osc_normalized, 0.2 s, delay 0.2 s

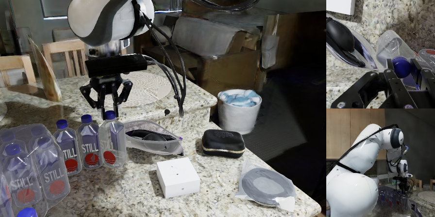R 632 236 202, -1 0 -100, 5 100 0, 31. Camera 24 405 541, 77 -43 -47, -48 -88 0

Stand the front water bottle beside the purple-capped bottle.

[-0.085, 0.046, 0.005, 0.000, 0.000, 0.000, 1.00]
